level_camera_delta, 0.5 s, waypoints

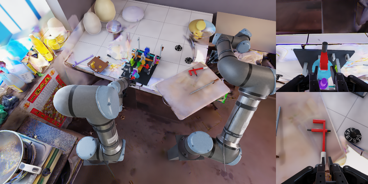R 571 989 788, -48 87 -10, -25 -3 97, 12. L -75 968 616, 28 71 65, -92 -1 40, 34. Camera 1068, -2 89 47, 100 2 0

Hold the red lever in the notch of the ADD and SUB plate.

R508512496497505500501 L500500500500500500499
